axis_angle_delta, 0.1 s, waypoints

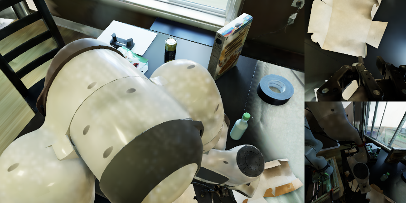R 321 -304 104, 20 9 -98, 86 46 22, 33. Camera 0 -175 955, 56 14 -81, 24 -97 0

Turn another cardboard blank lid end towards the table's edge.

position: 0.4 0.1 -0.2; rotation: 0.33 0.07 -0.94 2.5; gripper: 3.3
